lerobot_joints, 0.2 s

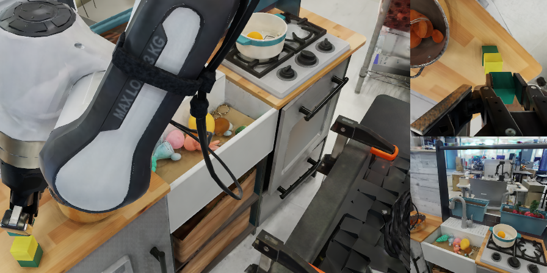R joints 9 55 13 -97 -19 167 -2, 653 296 285, 24 18 -95, -57 82 1, 29. Camera 240 422 823, 41 -55 -72, -80 -60 0
{"j1.pos": 9.4, "j2.pos": 55.1, "j3.pos": 13.0, "j4.pos": -97.4, "j5.pos": -19.3, "j6.pos": 167.4, "j7.pos": -1.5, "grip.pos": 32}

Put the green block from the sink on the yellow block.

{"j1.pos": 11.3, "j2.pos": 60.1, "j3.pos": 11.5, "j4.pos": -92.2, "j5.pos": -19.8, "j6.pos": 169.3, "j7.pos": -0.9, "grip.pos": 0}
